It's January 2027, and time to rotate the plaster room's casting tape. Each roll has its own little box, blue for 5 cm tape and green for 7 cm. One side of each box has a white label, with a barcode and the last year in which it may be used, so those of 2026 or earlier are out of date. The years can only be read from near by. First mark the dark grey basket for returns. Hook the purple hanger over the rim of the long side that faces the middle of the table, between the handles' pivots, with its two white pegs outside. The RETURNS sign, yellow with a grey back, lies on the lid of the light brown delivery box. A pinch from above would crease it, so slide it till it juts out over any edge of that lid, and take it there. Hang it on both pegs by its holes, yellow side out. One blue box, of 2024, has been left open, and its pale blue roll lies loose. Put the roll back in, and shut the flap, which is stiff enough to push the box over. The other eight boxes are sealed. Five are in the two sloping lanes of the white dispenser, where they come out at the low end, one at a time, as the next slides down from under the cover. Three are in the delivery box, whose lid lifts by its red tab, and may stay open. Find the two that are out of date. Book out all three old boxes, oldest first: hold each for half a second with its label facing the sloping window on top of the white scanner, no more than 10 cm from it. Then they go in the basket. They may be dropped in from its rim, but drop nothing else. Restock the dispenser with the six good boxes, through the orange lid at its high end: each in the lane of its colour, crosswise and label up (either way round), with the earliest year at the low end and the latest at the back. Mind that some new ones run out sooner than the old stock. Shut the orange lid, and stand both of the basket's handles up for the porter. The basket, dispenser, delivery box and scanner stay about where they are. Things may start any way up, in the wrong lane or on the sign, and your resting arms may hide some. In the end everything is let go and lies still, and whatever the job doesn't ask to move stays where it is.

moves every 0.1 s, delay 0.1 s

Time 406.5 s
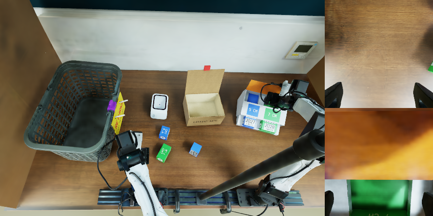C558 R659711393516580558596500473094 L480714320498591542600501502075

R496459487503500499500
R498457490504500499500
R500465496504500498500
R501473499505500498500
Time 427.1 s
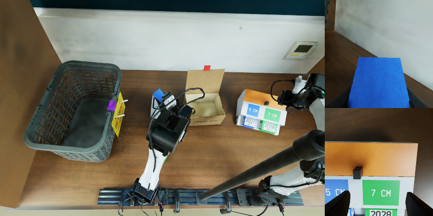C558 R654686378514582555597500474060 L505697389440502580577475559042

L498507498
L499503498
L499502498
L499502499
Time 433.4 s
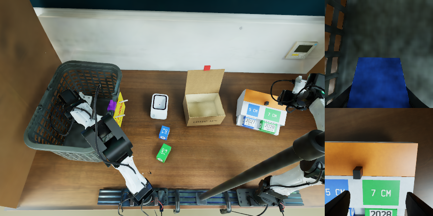C558 R654686378514582555597500474060 L414712366476589539597523507042

L499498502501500500526
L500500501500500500526
L500500501500500500514
hold
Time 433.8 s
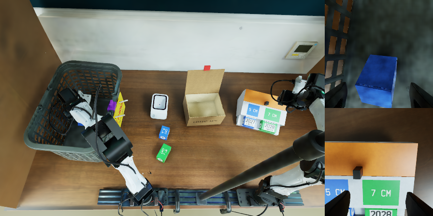C558 R654686378514582555597500474060 L413711366475588539597524507066

hold
hold
L502490500502500501500
L503479500505500503500
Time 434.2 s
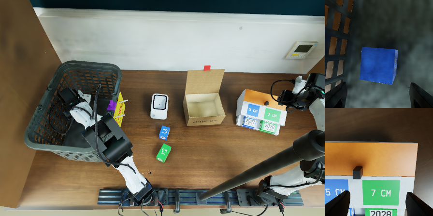C558 R654686378514582555597500474060 L413711366475588539597524507066

L505459500509500506500
L508439500513500508500
L512426501516501510500
L516426502517502509500
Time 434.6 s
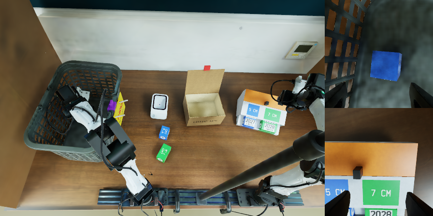C558 R654686378514582555597500474060 L412704367471585544596528509066

L518432502517502507500
L518436501517501506500
L516443501515501505500
L515448502514501505500
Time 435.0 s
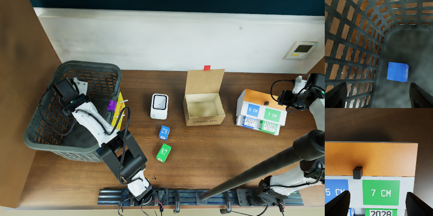C558 R654686378514582555597500474060 L414680366462572557592538514066

L512463503510502503500
L510474504508502502500
L509481505507502501500
L509483504506502500500
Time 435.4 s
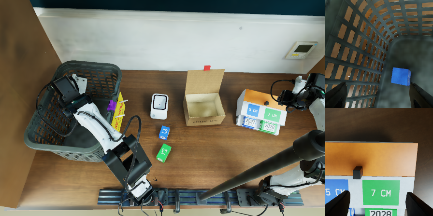C558 R654686378514582555597500474060 L415673366459568561590539516066

L509484504506502500500
L509484504506501500500
L508486503505501501500
L506490502503501501500
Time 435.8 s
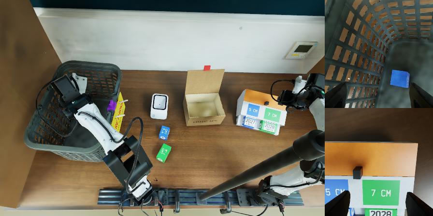C558 R654686378514582555597500474060 L416670366460566564590539517066

L504498501
L501503500
L500504500
L500504500
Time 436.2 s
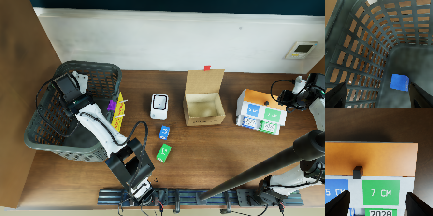C558 R654686378514582555597500474060 L418668367460564566590539518066

L500504500
L500504500
L500504500
L500504500
L500504499
L500504499
L506497504499498496500
L512491510499495493500
L522478518501491489500
L527467524502487487500
L529470522502485486507
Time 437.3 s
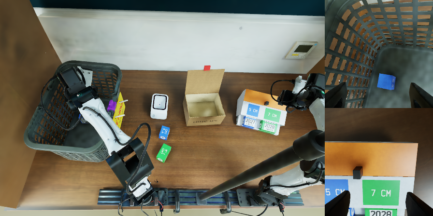C558 R654686378514582555597500474060 L426665370466570563594531517066

L527475519503484487507
L525481515502483487500
L514488510501486491500
L516490510501487491500
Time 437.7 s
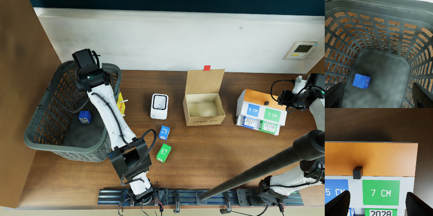C558 R654686378514582555597500474060 L439657376471574560595516526073

L522492508500487490500
L530491511500487489505
L521491510501488492500
L521495509501488491506
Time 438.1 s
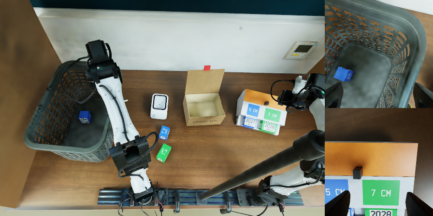C558 R654686378514582555597500474060 L449655378475578557594507532075

L525500507499487490500
L533501508498488488500
L523500507499489491500
L522503506499488491500
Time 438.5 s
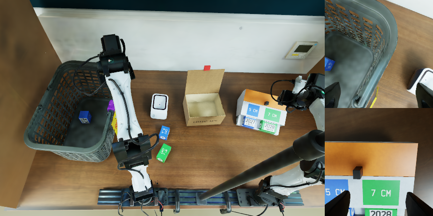C558 R654686378514582555597500474060 L461654380480582554592496539080

L525507505498488490500
L533510506497488489500
L522508505498489492500
L521511504497489491507
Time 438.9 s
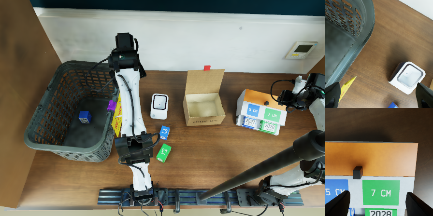C558 R654686378514582555597500474060 L474656381487586550587486547080

L523515502495488490507
L530520503494488489500
L532525503493488488500
L531529500491487487500
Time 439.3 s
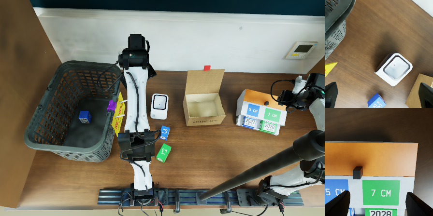C558 R654686378514582555597500474060 L483660382492589545581479555087

L528535497489487487500
L527542495487488488500
L526545494487488488500
L524542494488488489500
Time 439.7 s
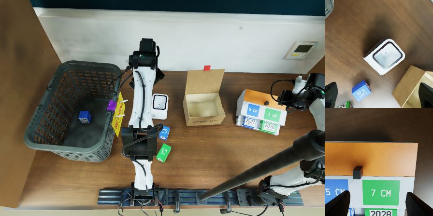C558 R654686378514582555597500474060 L493668380498593536572476565087

L521543493488488489500
L519544491487487489500
L518544489487488490500
L516545487486488490500
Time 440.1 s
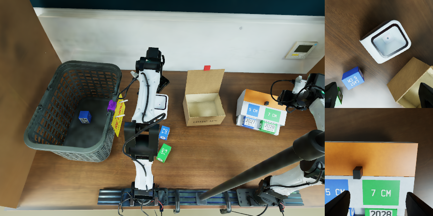C558 R654686378514582555597500474060 L499679378504596527564476573087

L515546485486488491500
L512546484486488491500
L510546481486488492500
L507545478485488492500
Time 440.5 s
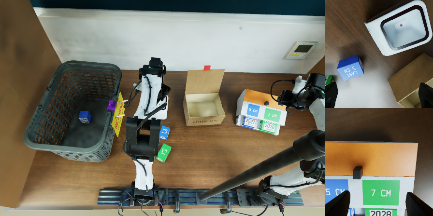C558 R654686378514582555597500474060 L504691373511598516553480583087

L506544477485488493500
L504541477486488493500
L502538478488489494500
L501533479489490495500
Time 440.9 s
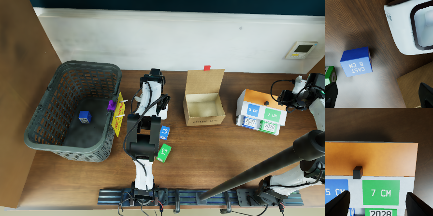C558 R654686378514582555597500474060 L507704367517598505543488590087

L500527482490491496500
L499520486492492497500
L498517488493493497500
L496516489494494497500
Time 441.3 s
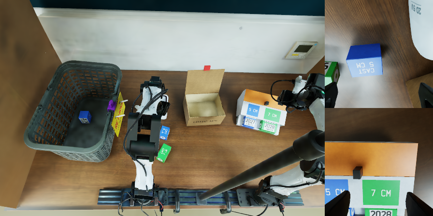C558 R654686378514582555597500474060 L508712361521598498535495593087

L495515490494495498500
L495513491495495498500
L496513491495496499500
L495513490495495499500
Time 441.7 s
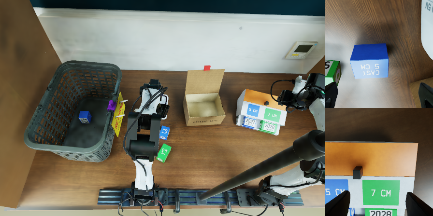C558 R654686378514582555597500474060 L508715359523597495532497595087

L495512491495495499500
L495510493496496499500
L495507495497497499500
L495506496497497499500
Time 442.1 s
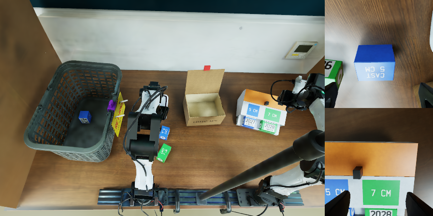C558 R654686378514582555597500474060 L508717357524597494531499595087

L495506497497498500500
L495506497497498500500
L495506497497498500500
L496506497497498500500
L498505497
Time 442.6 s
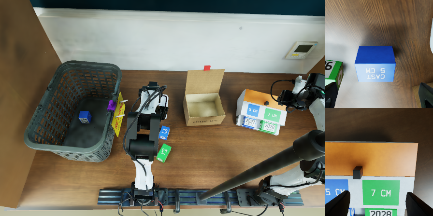C558 R654686378514582555597500474060 L508717357524597493529499596087

L499503497
L499501498
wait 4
L504507499500501500500
L507514498500502500500
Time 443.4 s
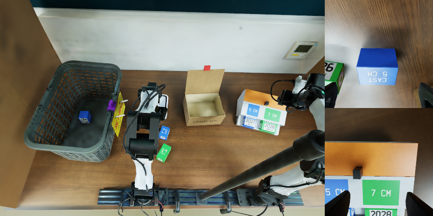C558 R654686378514582555597500474060 L507718357524597492528501596087

L508519496
L509520496500502500500
L510519497
L511518498
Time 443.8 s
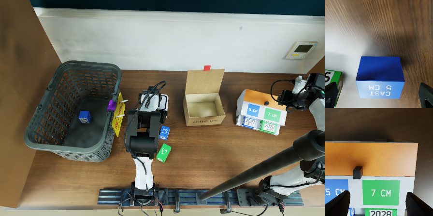C558 R654686378514582555597500474060 L508725356524597492528501596087

L510518498
L510518498
L508512498
L507505498
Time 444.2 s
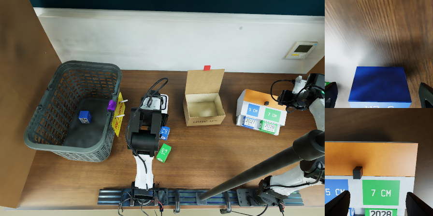C558 R654686378514582555597500474060 L509731355524597491529501596087

L506500500501502500495
L506499502501502500495
L506499502501502500490
L506499502501502500490
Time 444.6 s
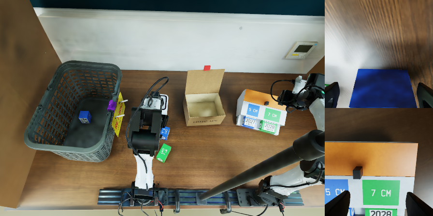C558 R654686378514582555597500474060 L510732354524597491528502596083

L504499502501502500490
L502499502501501500490
L501499502501501500490
L501499502501501500490
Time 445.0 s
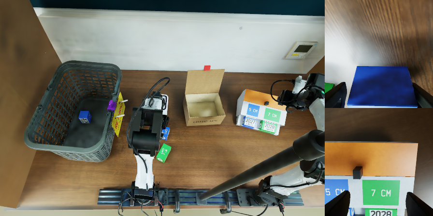C558 R654686378514582555597500474060 L511732354524597490530502595065

L500499502501500500490
L500499502501500500490
L500499501500500500490
L500499501500500500495
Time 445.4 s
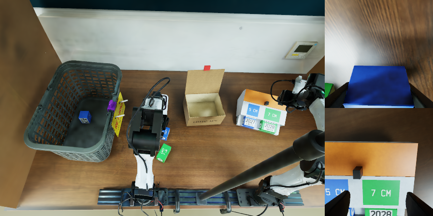C558 R654686378514582555597500474060 L511732354524597491530502595057

L500499501500500500495
L500489501501500500495
L500480501500500500505
L500470503
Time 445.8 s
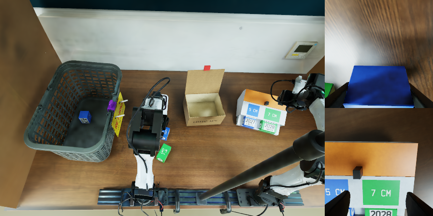C558 R654686378514582555597500474060 L511732354524597489530503595057

L500462508504500500500
L501468510506500500500
L501475510507500500500
L500483507506500500500
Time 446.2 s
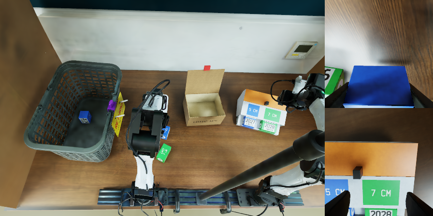C558 R654686378514582555597500474060 L511726354524596487530505595057

L500485505504500500500
L499485505504500500500
L500485505504500500500
L500487506505500500500
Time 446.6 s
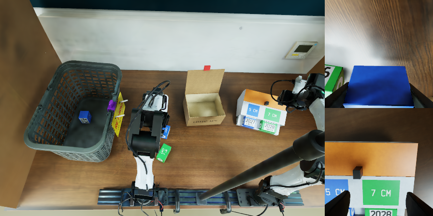C558 R654686378514582555597500474060 L511725354524596488530504595057

L500492504503500500500
L499497501
hold
hold
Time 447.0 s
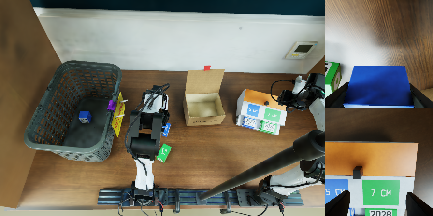C558 R654686378514582555597500474060 L511722355524597492530500595057

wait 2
L496495506506503504500
L493489512513505508500
L490483516518507512500
L487482515520508515500
L484486509517508518500
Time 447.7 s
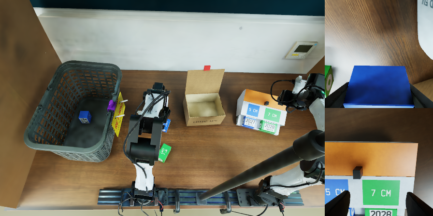C558 R654686378514582555597500474060 L511716360519598506534488593057

L482491505515507521500
L480493505515506523500
L478493506515505524500
L477494506514504525500
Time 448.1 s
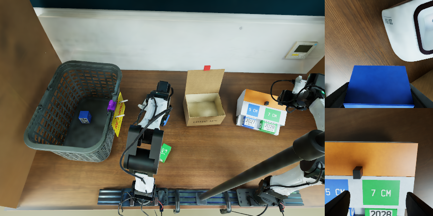C558 R654686378514582555597500474060 L508710365504596526543474587057

L477495506514503526500
L478496507514502526500
L477497508513501527500
L478497509513501528500
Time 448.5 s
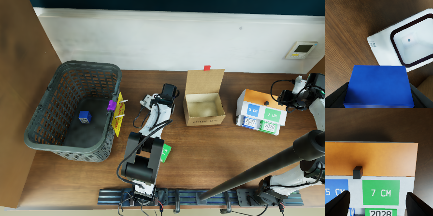C558 R654686378514582555597500474060 L505706369487588545551467579057

L480498510513501528500
L482498511513501528500
L484498512513501529500
L486499512512500529500
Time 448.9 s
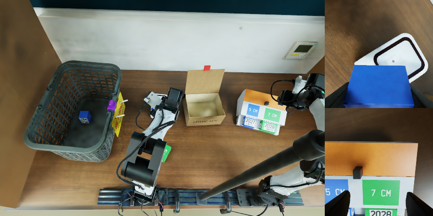C558 R654686378514582555597500474060 L504703376472573562560463571057

L488503511511499530500
L489508510509498531500
L490513507507497531500
L489515500501497525500
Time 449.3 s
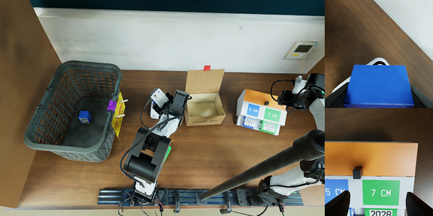C558 R654686378514582555597500474060 L505698385460549578568459560057

L490514496500496524500
L492511498503496522500
L495512498502496522500
L494516493501494524500
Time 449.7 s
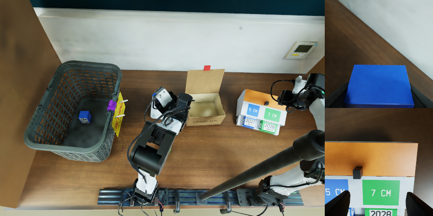C558 R654686378514582555597500474060 L506695389453531583573461556057

L495514492503492525500
L494515487502490526500
L492518482499489526500
L490522482492491522500
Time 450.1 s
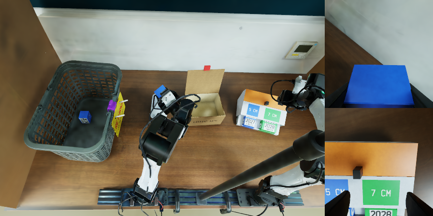C558 R654686378514582555597500474060 L508691390446507584575459552057

L490525486486493518500
L492520489488495512500
L494517492492497508500
L496517493494498506500
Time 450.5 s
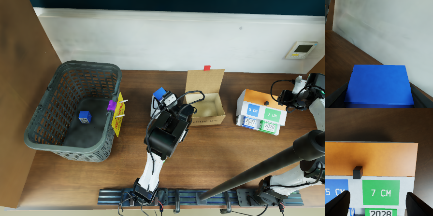C558 R654686378514582555597500474060 L506693388441502581577471557057

L497517493494499505500
L497516494494499504500
L498508496497499502500
L499504499
